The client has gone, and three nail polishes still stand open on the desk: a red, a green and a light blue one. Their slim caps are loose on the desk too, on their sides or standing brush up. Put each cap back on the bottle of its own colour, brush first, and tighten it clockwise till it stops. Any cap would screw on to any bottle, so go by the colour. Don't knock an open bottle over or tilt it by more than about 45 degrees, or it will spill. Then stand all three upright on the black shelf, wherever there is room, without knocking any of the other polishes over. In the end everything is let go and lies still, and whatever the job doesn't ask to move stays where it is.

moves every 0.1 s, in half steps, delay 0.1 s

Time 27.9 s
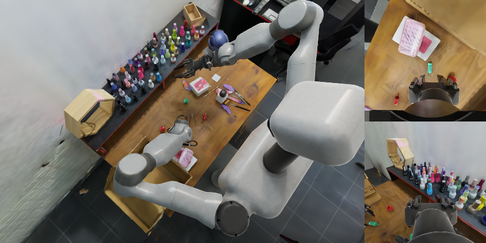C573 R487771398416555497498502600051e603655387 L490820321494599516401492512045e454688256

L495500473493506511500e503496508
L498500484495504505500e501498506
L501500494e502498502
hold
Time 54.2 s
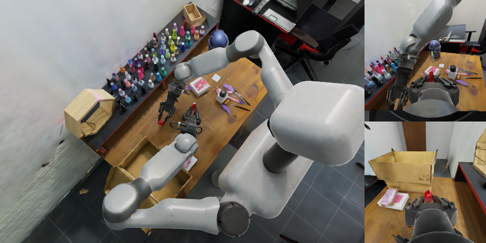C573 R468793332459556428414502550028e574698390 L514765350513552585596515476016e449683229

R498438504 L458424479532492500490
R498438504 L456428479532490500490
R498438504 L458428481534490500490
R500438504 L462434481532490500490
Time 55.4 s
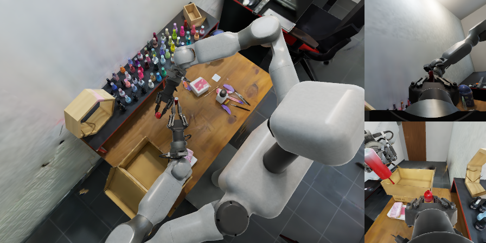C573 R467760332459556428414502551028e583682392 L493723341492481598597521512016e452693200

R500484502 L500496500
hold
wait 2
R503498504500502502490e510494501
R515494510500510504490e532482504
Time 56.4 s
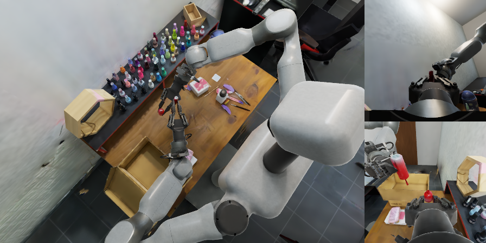C573 R472754335443550435423497564028e597674393 L493721341491477597597521514016e452695202

R560456501478542511490e618474488
R555454497477540509490e605488485
R543460493481532508490e584496486
R527470493487520506490e554500490
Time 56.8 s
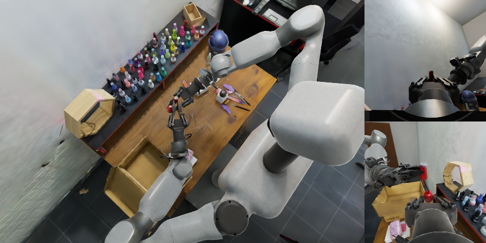C573 R483746336423538448445503584028e617669391 L493721341491477597597521514016e452695202

R510484497494508503490e523502495
R502494500
hold
hold
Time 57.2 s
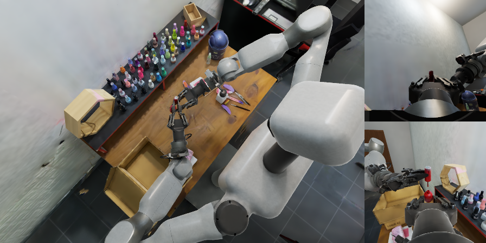C573 R485743335419534451450505587028e623669390 L493721341491477597597521514016e452695202

hold
R500496502 L494502499505500493490
R500494502 L490504499508500487490
R502488502 L490514499503498490490
R502484502 L496516500
R502482502 L498516498
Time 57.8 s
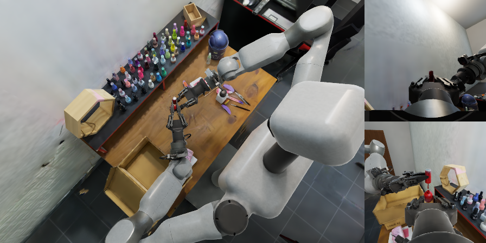C573 R485742336419534452450505587028e624669390 L491722341489474596598514516016e452697203

R502484500 L498516498
R502490500 L498512500
R502490500 L498512500e497494510
R502490500 L500512498e497492510
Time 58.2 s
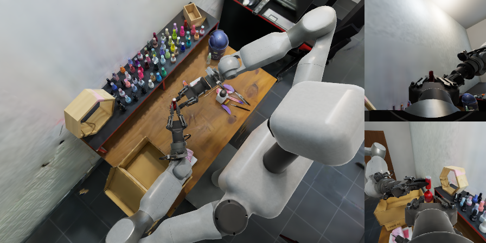C573 R486739336419534452450505587028e626669389 L491724340488474596598514516016e452698204

R502490500 L500512498
R502490500 L498512500
R502490500 L498512500
R502488502 L496516498
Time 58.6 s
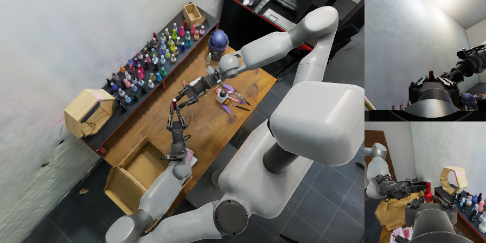C573 R486738336420534451450506586028e627668389 L491725340489473596598514515016e451698205

R500488504 L494518497
R500492502502484502490 L492516499494514497490
R500494502505468505490 L492512499493532495490
R494494503507460509490 L484508498492536499490
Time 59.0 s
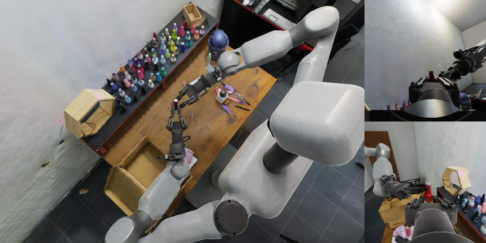C573 R487737336424534445443505582028e626668389 L493726340498474597599512505016e452696203

R494496503507460509490 L482512498492534499490
R494498503507462507490 L482514498490534497490e509492473
R491500505509462507490 L482514500490536497490e507510475
R489498505509462507490 L478510501492534497490
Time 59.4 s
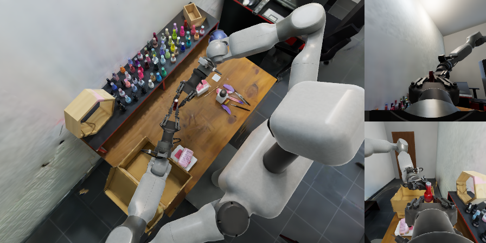C573 R488736335441534426422499562028e613666391 L494726339526478594597509475016e453689199

R489500507507462505490 L478512501492534497490
R491500507507462505490 L479510504492534497490
R489502507507462507490 L479512504492534499490e493528523
R491502505507462507490 L479512504492536499490e493542527
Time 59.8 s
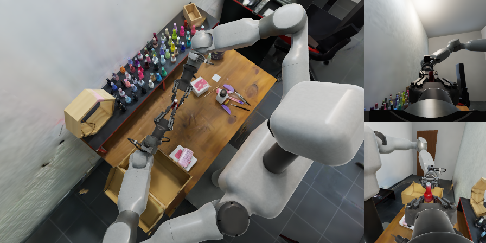C573 R489736334463535414407493537028e597666391 L493725339551480584586504449016e452689203

R490502503507462507490 L479512504493534495490
R489502505503478504490 L479512506493534495490
R490502503502494500490e487522504 L481514504490536497490
R498500504e507520507 L487512504492536497490
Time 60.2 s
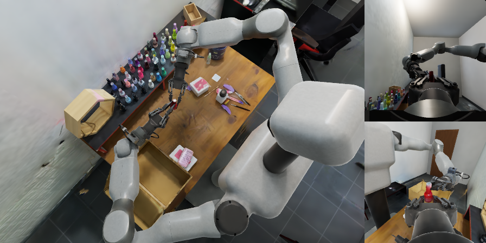C573 R488736334480538409402489517028e584669390 L492726338572482567568499427016e450695213

R498496504 L487508504492536497490e496530578
L489510505494520497490e500524546
R498496502 L487510504
L492510501
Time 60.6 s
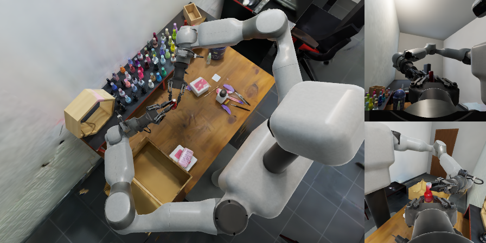C573 R487737335480538410402489517028e585671391 L492726338584482551551495414016e449699225

L494510499
L494510499
L492510499
L492508499
L494510499
L494510499
L494510499
R500502498 L494508499
R498504498 L496506500
R498504500 L496506500498498502514
L496506500498498502512
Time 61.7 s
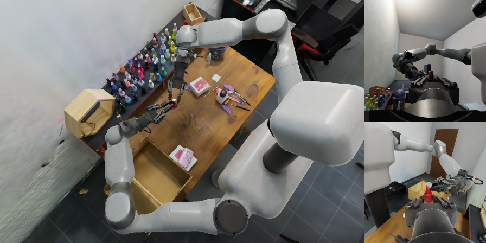C573 R487736335480538410402489517028e585671391 L492726339584482552552495415016e449699225

L496506500498498500510
R498506500
R498506500
R498506500
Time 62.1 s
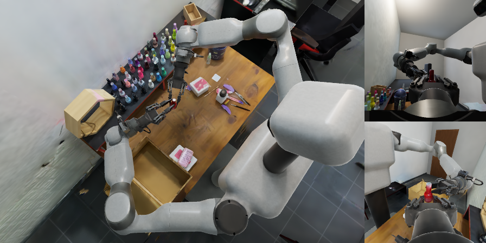C573 R487736335480538409402489517028e586671391 L491726339583482552552495415027e449698223

R500504500
R500502500498518498490 L500500500502484502500
R498502500495534495490 L500500500503468504500
R508498503493538495490 L507498491505464505500
R510496501493538495490 L513496492508464503500
R508494501493540495490 L515496492508464503500
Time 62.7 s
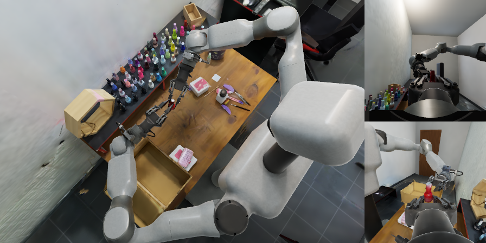C573 R485737335461536415408492539028e597670392 L489727340569483570571500430027e450696212

R508494501493540495490 L515496494506464503500
R508494499493538495490 L515494494506464503500e521514430
R508494499493538495490 L515494494506464503500e522522436
R506494499493540495490e586520492 L515494494508464503500
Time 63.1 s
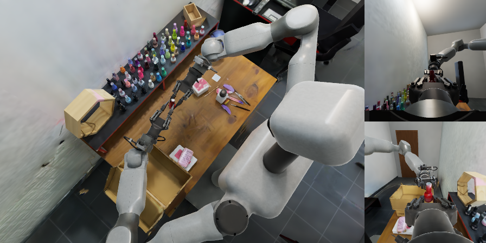C573 R485737336439534428423498564028e613669392 L489728340546482587588505454027e453696198

R506492497492540497490e582526490 L517490494508464503500
R507490495492538497490 L517494496506464503500
R507492495492538497490 L517498496506466503500
R507492495494522499490 L517498496504482500480
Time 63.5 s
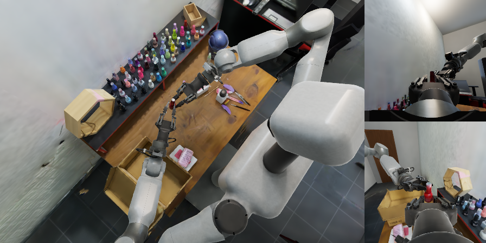C573 R485737337422534448445504584028e627673390 L489727340521479596598511481027e456699191

R507494491 L513500496500496498480
L502500498500500500486
L500500500500500500491
L500500500500500500491
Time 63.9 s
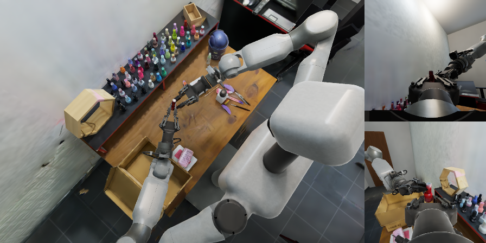C573 R486737336419533451450505587028e630674389 L491727340516478596598510486016e456700191

L500500500500500500491
R500496502 L500502500
R502494502 L500504500
R502494500504482502490 L500504500498516498490
R500496500505466505490 L500506500494534497490
R500500500500500500490 L500500500500500500490
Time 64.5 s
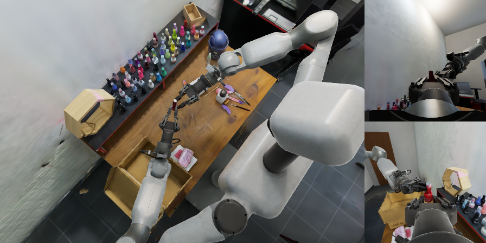C573 R487737335424533445443505582028e630674389 L492726339524478595597508477017e456699191

R500500500500500500490 L500500500500500500490
R514498488498490502490 L515502492497512494490
R496496501502494502490 L498498502500506502490
hold
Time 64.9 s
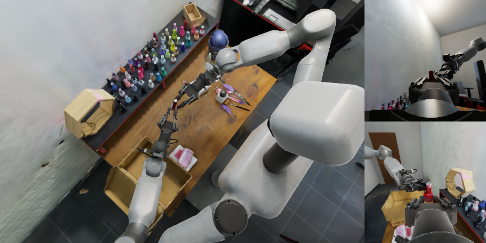C573 R487736335425533442440504580028e628673390 L493726339528478594596508473016e456698191

hold
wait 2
R500500500500494500490 L502502500498506500490
R500500500502488502490 L502502500498512500490
R498498502504488502490 L498500502498512500490
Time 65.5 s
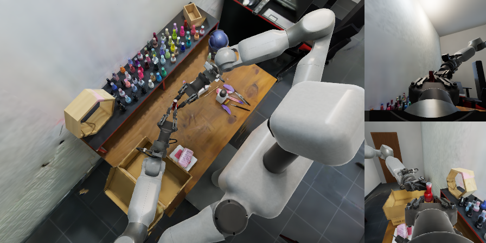C573 R487736335427533440438504578028e627673390 L492726339530479593595507471016e456698192

R500500500500500500490 L500500500500500500490
R500500500500500500490 L500500500500500500490
R504500497 L504500497
hold
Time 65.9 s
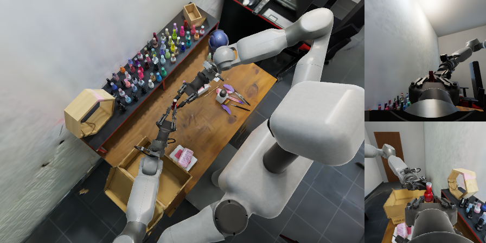C573 R487736335428533439436503577028e625672390 L492726339533479592595506468016e455697193

hold
hold
hold
L500500500500500500514
L500500500500500500514
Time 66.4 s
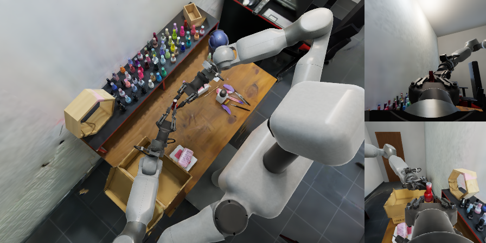C573 R487736335429533438435503576028e625672390 L492726339533479592594507468016e455697193

L500500500500500500511
R502502498
R502502498
hold
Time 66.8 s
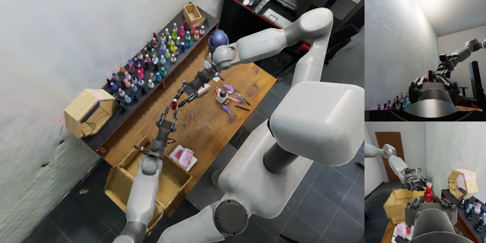C573 R487736336428533438436503576028e625672390 L492726339533479592594507468028e456697191

hold
L490466469500500500517
L478434435500500500517
L480446451502498500512
L498478486
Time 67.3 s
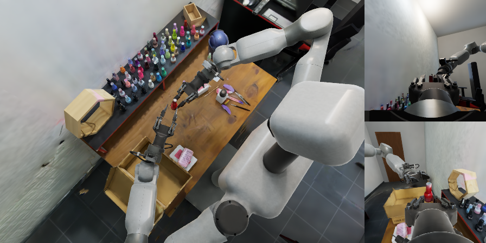C573 R487736335429533438435503576028e625672390 L489720331533480592594506468043e460695183

L504496500
hold
hold
R493506505498504500490e494498501
R475522527494514497490e479492504
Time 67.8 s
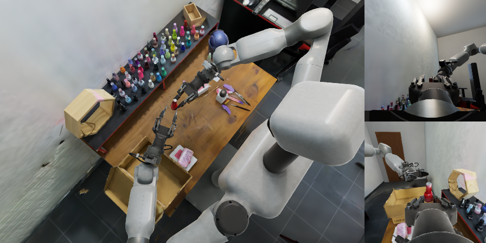C573 R487736336428533439436503577028e624672390 L490718330533479592594507468044e461694181

R452546559491530493490e459486505
R440578595489544489490e439480507
R444608626490554485490e423478507
R458634658496562479490e413480503
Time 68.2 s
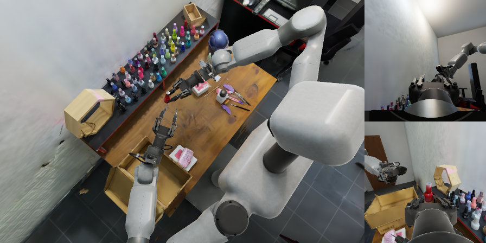C573 R477746351416532456458512590028e616669391 L490718330533479592594507468044e461694181

R484648683503568476490e407482501
R512644695509568477490e406484496
R539628690515564478490e410488493
R554602670517554480490e423492490
